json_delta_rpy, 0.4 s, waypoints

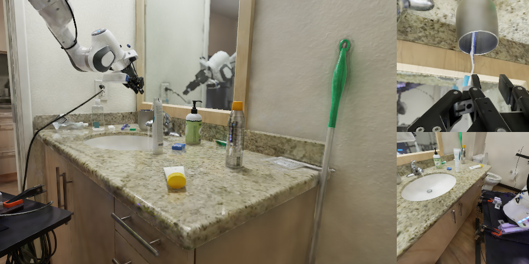R 801 -50 209, 72 -4 -69, 6 100 0, 27. Camera -280 -836 224, 91 38 -16, 39 -92 4

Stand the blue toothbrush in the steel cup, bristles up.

{"arm": {"position": {"x": -13.8, "y": -0.2, "z": -2.6}, "rotation": {"roll": 0.2, "pitch": 2.0, "yaw": -0.5}}}
